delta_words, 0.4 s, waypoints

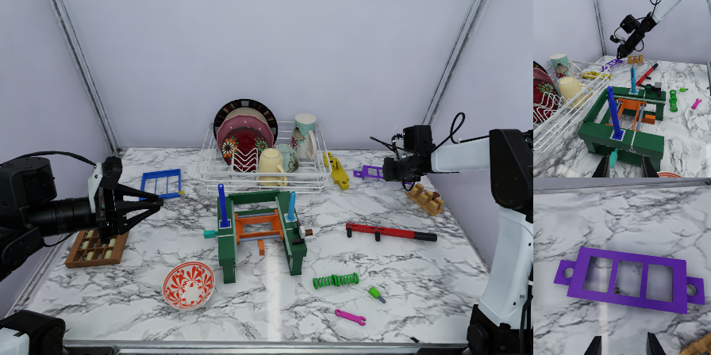R 402 574 714, 3 71 70, 100 2 -7, 31. L -212 393 387, 88 19 43, 42 7 -90, 24. Camera 652, 1 64 77, 100 -2 0

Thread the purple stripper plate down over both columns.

R right 24 down 3 away 10 cw 8 tipright 1 open 1 L right 1 tipaway 0 open 1
